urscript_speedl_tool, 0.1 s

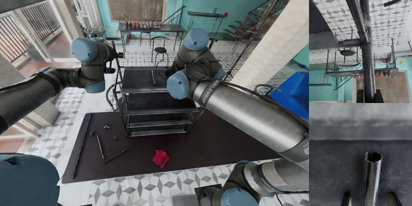R 136 390 555, -5 87 50, -99 0 -12, 45. L -210 324 641, 5 50 86, -100 0 6, 15. Camera 952, 5 76 65, 100 -6 0

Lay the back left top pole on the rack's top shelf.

speedl(in_tool([-0.010, 0.001, -0.007, -0.01, -0.02, 0.01]), a=5) # right
rq_move(120) # right
speedl(in_tool([-0.018, 0.002, -0.011, 0.00, 0.00, 0.00]), a=5) # left
rq_move(255) # left
